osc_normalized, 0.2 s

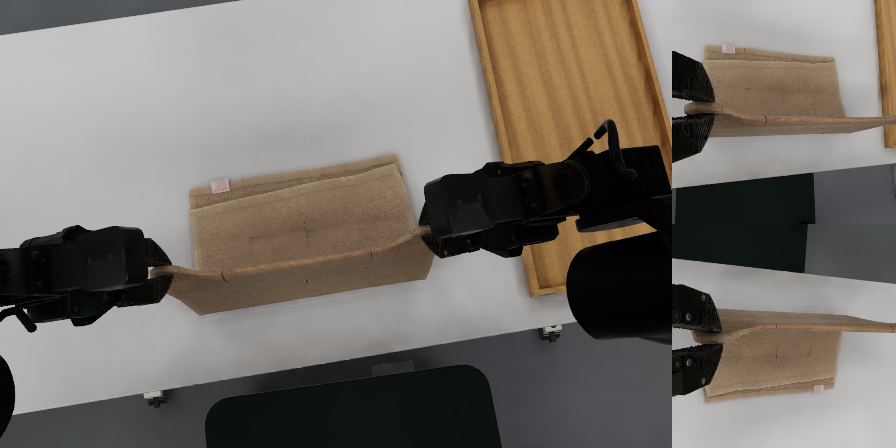R 374 -117 250, 9 45 -89, 99 2 12, 9. L 371 188 247, 11 -43 -90, -99 -1 -11, 9. Camera 229 12 996, 22 -3 -98, -14 -99 0

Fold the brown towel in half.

[0.269, -0.004, -0.105, -0.024, 0.179, -0.020, 1.00, 0.282, -0.004, -0.106, 0.023, 0.185, -0.011, 1.00]
